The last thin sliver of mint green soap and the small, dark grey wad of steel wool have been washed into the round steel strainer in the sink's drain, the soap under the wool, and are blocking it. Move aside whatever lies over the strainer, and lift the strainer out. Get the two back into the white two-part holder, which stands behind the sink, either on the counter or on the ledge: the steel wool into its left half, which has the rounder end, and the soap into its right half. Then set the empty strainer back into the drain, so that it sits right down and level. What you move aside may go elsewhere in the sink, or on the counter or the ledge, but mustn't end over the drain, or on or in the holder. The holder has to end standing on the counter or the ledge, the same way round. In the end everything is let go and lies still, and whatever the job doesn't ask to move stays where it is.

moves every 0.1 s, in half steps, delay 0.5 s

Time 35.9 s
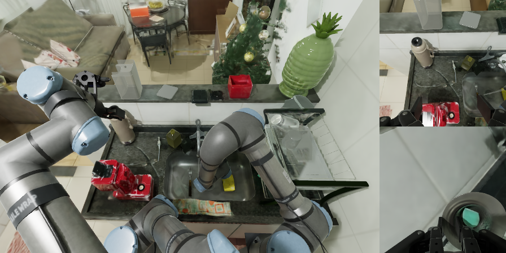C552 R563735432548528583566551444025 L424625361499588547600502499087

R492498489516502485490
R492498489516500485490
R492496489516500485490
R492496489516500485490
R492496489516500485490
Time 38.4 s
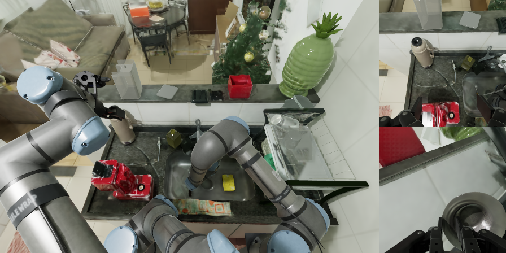C552 R563722429552498585575549455025 L424625361499588547600502499087

R464596325467510530490
R460604320466510528490
R458608314466510528490
R457612310466510528490
R455614314466510531490
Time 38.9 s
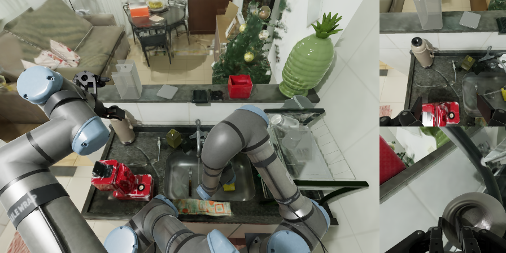C552 R570717417554521582562556445025 L424625361499588547600502499087

R452614323464512532490
R436620348461514542490
R418626371456516551490
R400630407453518560490
R386630441450518567490
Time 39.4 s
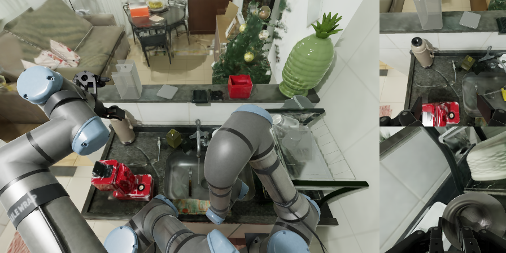C552 R562732392551543575552554434025 L424625361499588547600502499087

R374626475451520572490
R368624501451520574490
R364620522452522576490
R362618533453522578490
R381616534459520568490
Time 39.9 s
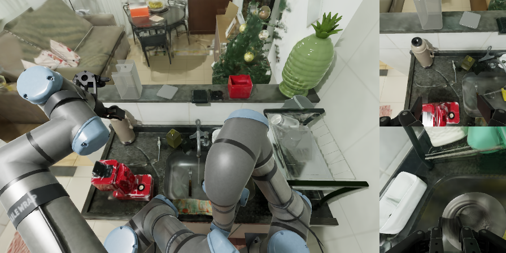C552 R552751370543568559535548420025 L424625361499588547600502499087

R400616533466516558490
R429612526477512542490
R453610518484508529490
R474582509490506517490
R488556504494504509490
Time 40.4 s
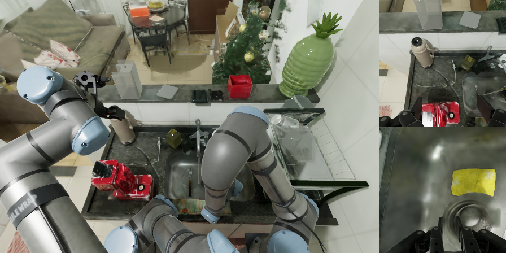C552 R532770370517592535509534406024 L424625361499588547600502499087

R496532501
R500516500
R501506502
hold
hold
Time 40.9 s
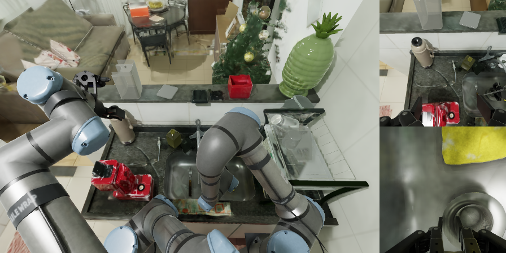C552 R521785373498597523498523403024 L424625361499588547600502499087

hold
hold
hold
hold
hold
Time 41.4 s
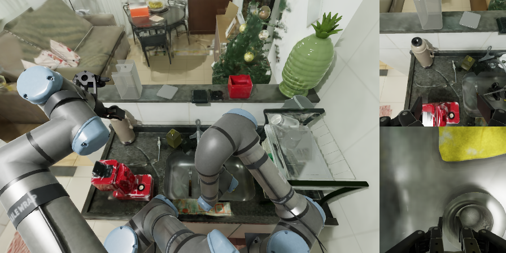C552 R521789374496598522496521402024 L424625361499588547600502499087

hold
hold
hold
hold
hold
R499518498
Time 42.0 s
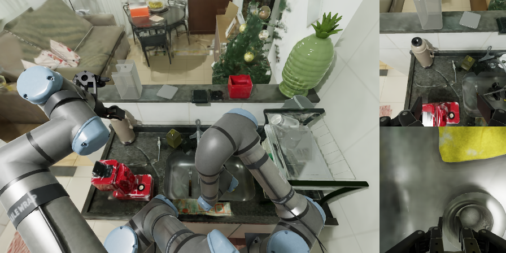C552 R521789374496598522496521402024 L424625361499588547600502499087

R500534497497500502490
R502542499
R502544499
R502540499
R502536499
R502526499
R502518499
R502512499
R502508499
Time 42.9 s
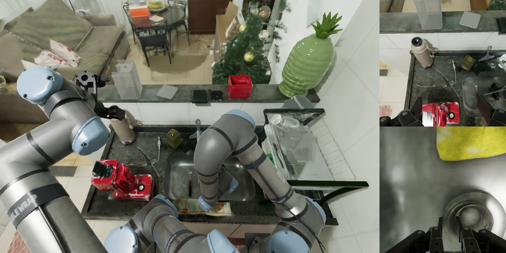C552 R521792374496598521496521402024 L424625361499588547600502499087

R503504500
hold
hold
hold
hold
